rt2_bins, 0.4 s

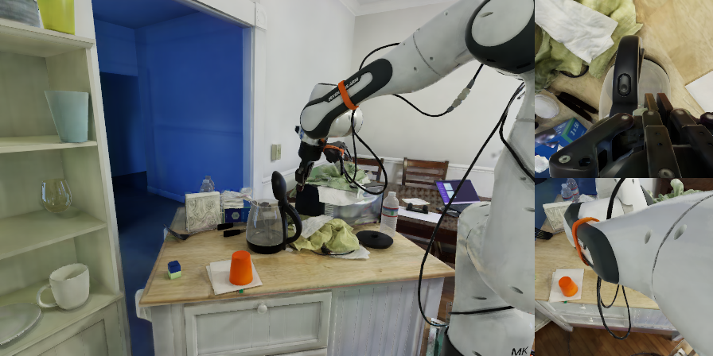R 512 -259 270, 27 -12 -96, -14 98 -16, 7. Camera 93 556 512, 55 -80 -23, -82 -57 2

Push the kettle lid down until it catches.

0 131 115 130 141 135 134 249
